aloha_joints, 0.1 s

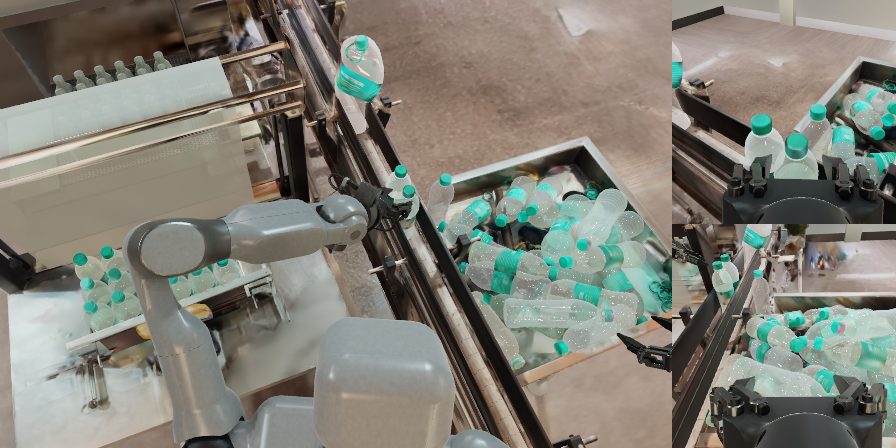R joints 24 -39 -38 91 56 -32 -80, 287 -575 306, 71 39 -59, 47 -88 -3, 89. L joints 109 74 -82 -98 -142 11 -25, 603 -108 270, 67 -46 -58, -56 -83 0, 59. Camera -127 5 1296, 53 3 -85, 6 -100 0
[1.907, 1.291, -1.439, -1.709, -2.483, 0.193, -0.437, 0.66, 0.419, -0.677, -0.657, 1.595, 0.983, -0.559, -1.388, 1.00]

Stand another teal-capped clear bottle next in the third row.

[1.932, 1.314, -1.437, -1.673, -2.474, 0.190, -0.430, 0.67, 0.419, -0.677, -0.657, 1.595, 0.983, -0.559, -1.388, 1.00]
